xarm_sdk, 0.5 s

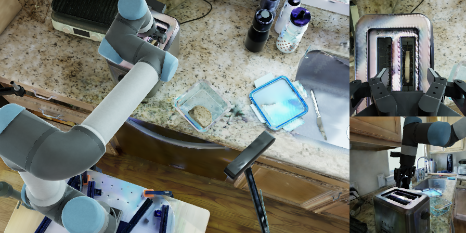R 628 3 251, 26 -4 -97, -16 -99 0, 67. Camera -42 -302 1508, 32 10 -94, 31 -95 0
arm.set_servo_cartesian([627.7, 2.7, 251.4, -179.8, -15.0, -9.0])
arm.set_gripper_position(670)

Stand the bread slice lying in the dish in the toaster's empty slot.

arm.set_servo_cartesian([627.7, 0.8, 254.3, -179.8, -15.2, -9.4])
arm.set_gripper_position(668)
